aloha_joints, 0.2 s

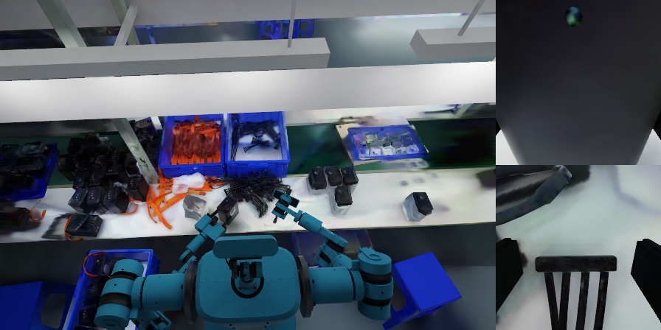R joints 131 -91 30 69 7 -83 -94, 576 -232 27, 47 -13 -87, -47 -87 -12, 66. L joints -72 -87 128 -95 23 -5 -14, 465 120 85, 76 -64 -11, -64 -77 0, 72. Camera -167 -8 1470, 56 -1 -83, -4 -100 -2
[-1.262, -1.518, 2.233, -1.661, 0.399, -0.080, -0.241, 1.00, 2.290, -1.593, 0.527, 1.196, 0.117, -1.450, -1.648, 0.92]

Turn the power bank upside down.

[-1.262, -1.524, 2.220, -1.631, 0.393, -0.126, -0.234, 1.00, 2.288, -1.590, 0.525, 1.195, 0.115, -1.443, -1.650, 0.93]
